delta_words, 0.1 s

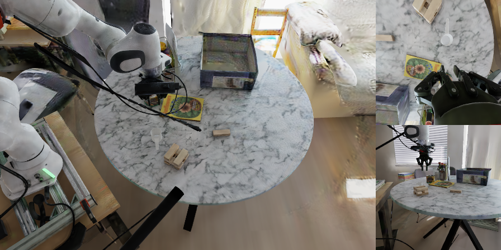R -136 803 718, -1 100 0, -99 -1 -11, 35. Camera 942, 0 80 60, 100 0 0

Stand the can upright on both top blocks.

R left 18 up 4 away 32 ccw 4
